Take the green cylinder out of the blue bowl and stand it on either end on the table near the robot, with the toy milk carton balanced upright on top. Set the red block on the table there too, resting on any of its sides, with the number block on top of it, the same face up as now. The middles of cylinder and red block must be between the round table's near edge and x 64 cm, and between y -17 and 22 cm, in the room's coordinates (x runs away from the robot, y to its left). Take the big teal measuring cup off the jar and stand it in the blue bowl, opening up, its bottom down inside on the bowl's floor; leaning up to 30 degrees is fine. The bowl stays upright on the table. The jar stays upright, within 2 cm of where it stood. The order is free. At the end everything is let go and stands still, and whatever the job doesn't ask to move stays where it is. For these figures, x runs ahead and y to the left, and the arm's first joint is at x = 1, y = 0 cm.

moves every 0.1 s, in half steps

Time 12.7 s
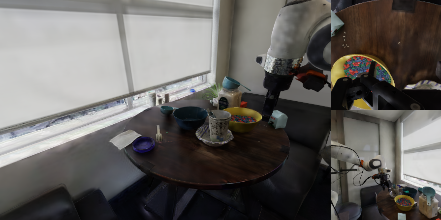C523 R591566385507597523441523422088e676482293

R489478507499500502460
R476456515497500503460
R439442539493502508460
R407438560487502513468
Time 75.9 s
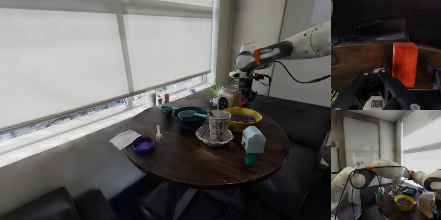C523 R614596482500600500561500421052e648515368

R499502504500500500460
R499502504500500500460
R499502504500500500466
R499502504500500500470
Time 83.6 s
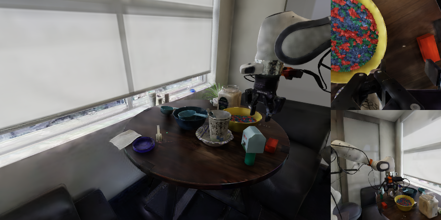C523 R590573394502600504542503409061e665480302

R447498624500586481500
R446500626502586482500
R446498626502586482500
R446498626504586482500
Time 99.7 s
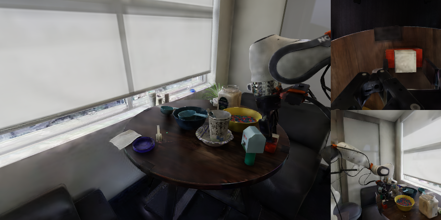C523 R596586380519598490429507430055e663481306

R516406484
R526400473
R532404466
R530424468
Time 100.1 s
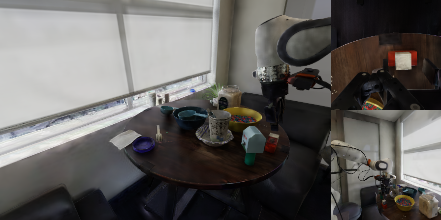C523 R599574378520598491429509430055e666480300

R526442471494500500500
R519460475491498501500
R513474479491498501500
R507484484489498501500
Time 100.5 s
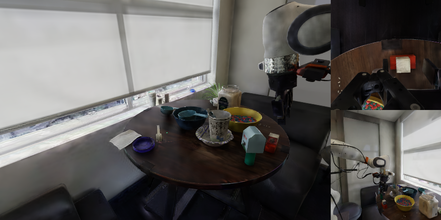C523 R601568376520598493428510431055e669481296

R505490485489498501500
R504492487489498501500
R502492488489498503500
R502492488489498503500
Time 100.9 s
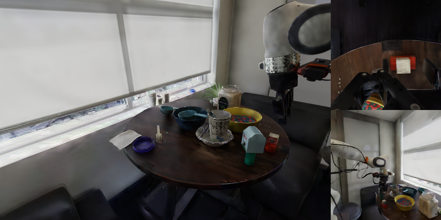C523 R602568376520598492428509431055e670481296

R502492488489496503500
R501492492491496501500
R499494496
R496496499
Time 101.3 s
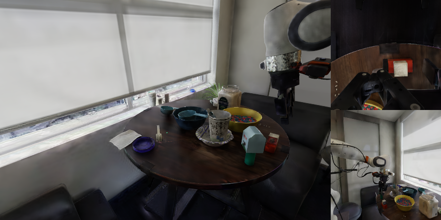C523 R602567374520597488429506430055e670481296

hold
hold
R497504501
R499504502
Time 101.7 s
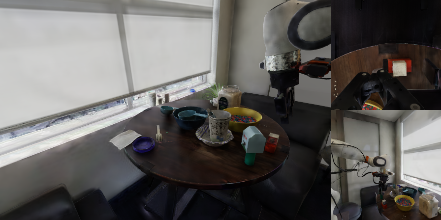C523 R602566374520597488429506429055e670481296

hold
hold
hold
hold
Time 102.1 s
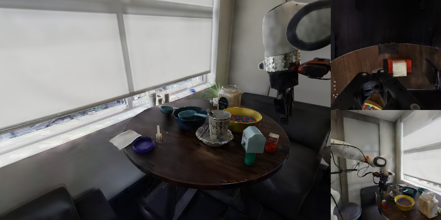C523 R602567374520597488429505429055e669481297

hold
hold
hold
hold
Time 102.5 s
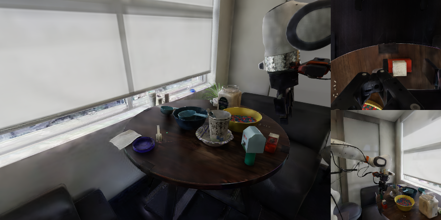C523 R602567374520597488429505429055e669481297

hold
hold
hold
hold
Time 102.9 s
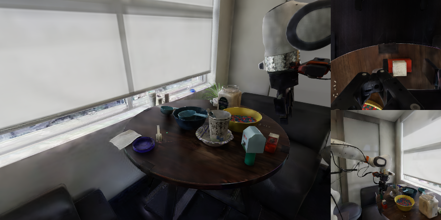C523 R602567374520597488429505429055e669481297

hold
hold
hold
hold
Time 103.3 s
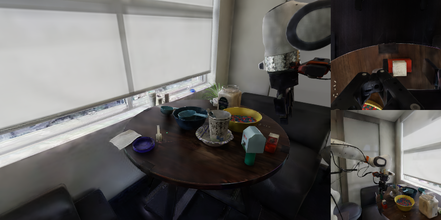C523 R602567374520597488429505429055e669481297

done
